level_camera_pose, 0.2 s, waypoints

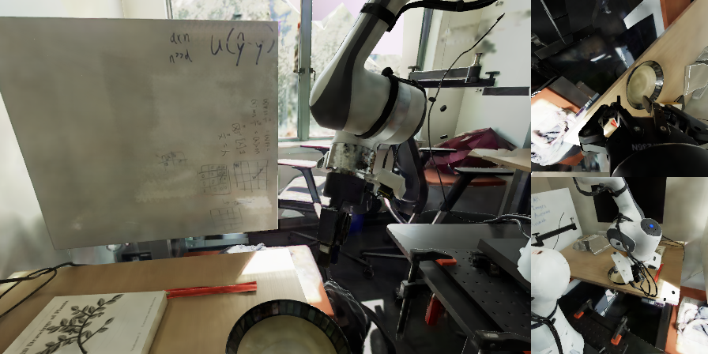R 117 313 409, -24 89 -39, -48 -46 -74, 54. Camera 455, 0 33 94, 100 1 0
R529578352476589461452454426054

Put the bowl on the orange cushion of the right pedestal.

R526583352475589461452454425055
